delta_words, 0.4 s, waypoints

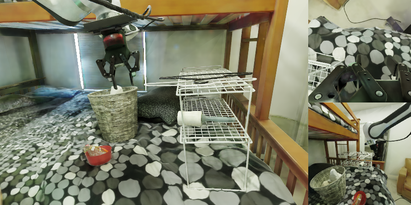R -96 122 581, 21 89 -40, -98 21 -4, 51. Camera 511, 0 30 95, 100 1 0

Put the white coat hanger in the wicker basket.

R right 32 up 20 away 95 tipnear 18 ccw 28 tipright 2 open 1
